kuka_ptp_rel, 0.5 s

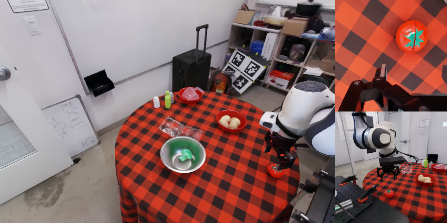R joints -15 20 -4 -158 -22 178 -47, 344 -86 94, -1 -1 -100, -77 64 0, 80. Camera 305 489 699, 58 -52 -63, -68 -73 -4

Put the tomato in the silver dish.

PTP_REL {A1 -0.29, A2 2.25, A3 -2.26, A4 -1.10, A5 0.03, A6 3.94, A7 -1.09}
GRIP(80.3)
